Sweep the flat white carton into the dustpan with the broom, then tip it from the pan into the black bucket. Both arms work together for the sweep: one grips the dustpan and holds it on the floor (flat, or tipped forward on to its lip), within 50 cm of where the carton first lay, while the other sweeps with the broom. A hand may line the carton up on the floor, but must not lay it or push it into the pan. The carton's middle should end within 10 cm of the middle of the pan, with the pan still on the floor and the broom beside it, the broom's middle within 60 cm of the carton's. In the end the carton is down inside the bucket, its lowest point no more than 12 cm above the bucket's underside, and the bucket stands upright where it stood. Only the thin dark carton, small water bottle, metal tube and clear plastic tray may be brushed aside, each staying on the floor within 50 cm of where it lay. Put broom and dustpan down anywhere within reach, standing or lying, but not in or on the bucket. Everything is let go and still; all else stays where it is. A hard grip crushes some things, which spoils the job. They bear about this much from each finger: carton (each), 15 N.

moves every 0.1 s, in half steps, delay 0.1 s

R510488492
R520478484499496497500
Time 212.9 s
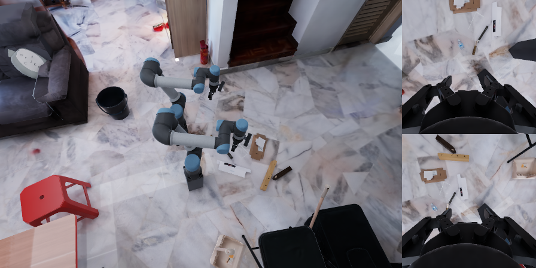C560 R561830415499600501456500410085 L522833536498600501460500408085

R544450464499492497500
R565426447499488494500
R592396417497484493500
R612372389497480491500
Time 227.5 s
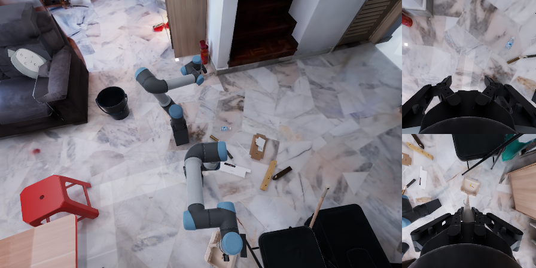C560 R527787258499600500496500400023 L482856604498599516549515414085

R481470691500490500490 L285558589511432502500
R491474713500488500490 L279558573511432502500
R505476727500486500490 L272556555512434503500
R514478736500484500490 L270554539512434503500
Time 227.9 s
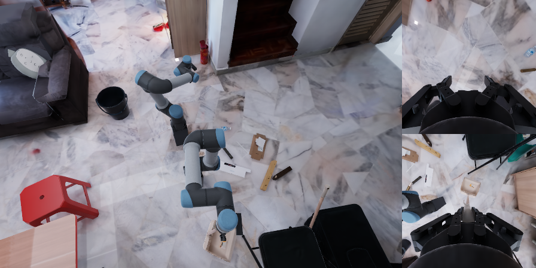C560 R525783282499600500501500400023 L457863615492598519571519432085

R531480739500484500490 L266552520511434505500
R544480738500482500490 L264552504511434505500
R559484736502482501490 L264550485509434504500
R571484732502482501490 L267550470508436505500
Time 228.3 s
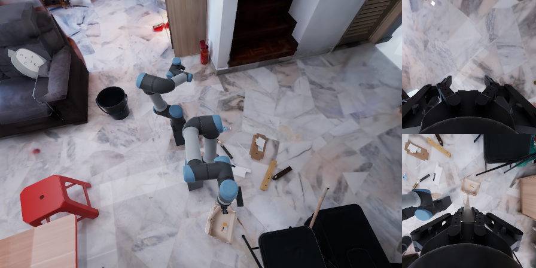C560 R529781311499600499508499400023 L428869618485597521586523455085

R586488727502482501490 L271548452508436505500
R596488724502480501490 L276546438508438505500
R606490719500480500490 L301540433507444507500
R613492716500480500490 L322536430507448507500
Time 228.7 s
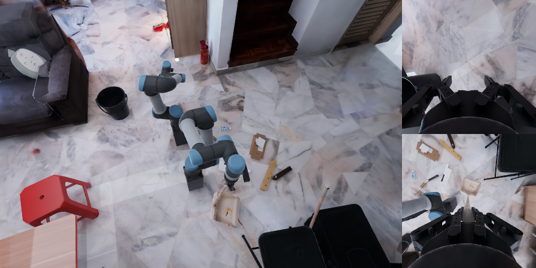C560 R540779338499600499516500401023 L401875612478596519595526480085

R610492717500480500490 L363528440506460506500
R605494721500480500490 L395522449504468505500
R589494727502480501490 L432514465503480502500
R576494733502480501490 L459510478502488501500
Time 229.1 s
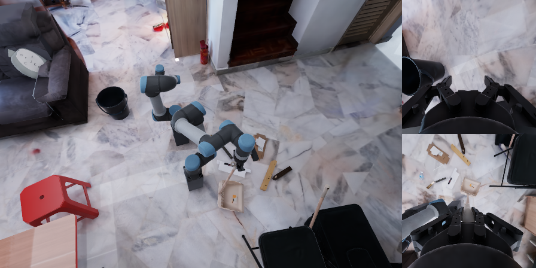C560 R554778364499600499524499403023 L385878605472595518596529497085

R551494738502480501490 L479506489500494500500
R534494741500480500490 L490504493
R509496744500480500490 L495502497
R490496744500480500490
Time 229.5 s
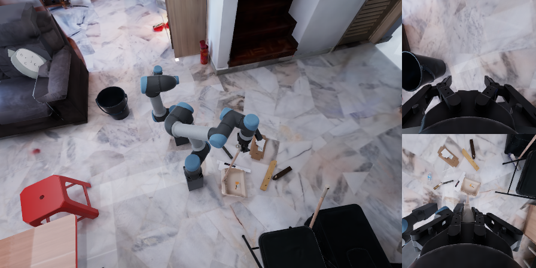C560 R560777393499600499532500405023 L382879604472594517596529500085

R469498742500480500490
R454498740500480500490
R442498737500480500490
R432498734500480500490
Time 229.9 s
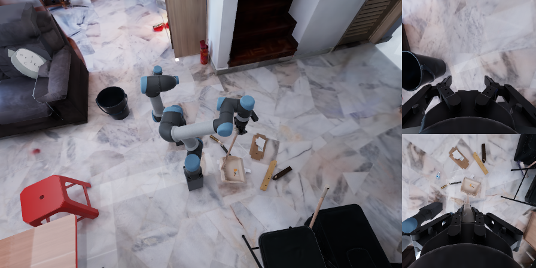C560 R556777422499600499540500408023 L382879604472594517596529499085

R416500729500482500490
R401502722500482500490
R374506702500484500490
R348510683502484501490
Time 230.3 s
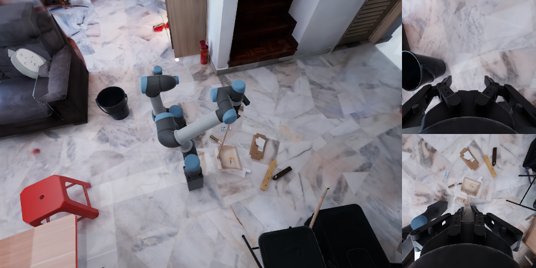C560 R545777449499600499547499412023 L382879604472595517596529499085

R319516640502488501490
R295520603502490501490
R279524550500494500490
R269526510
